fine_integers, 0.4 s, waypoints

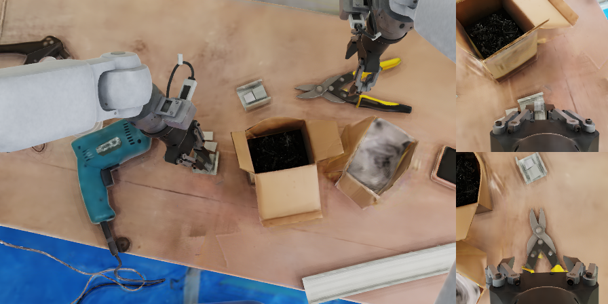R 567 -319 81, 1 12 -99, 100 -10 0, 82. L 423 -22 19, -21 -40 -89, -88 47 0, 16. Camera 117 -39 992, 32 -3 -95, -8 -100 0
56711,-31915,8088,-22601,-20504,-1368,8162,42342,-2213,1887,14005,-23291,3346,1610

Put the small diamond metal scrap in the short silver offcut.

56698,-31872,8172,-22681,-20542,-1325,8210,42983,-1479,4245,14008,-23206,3447,0
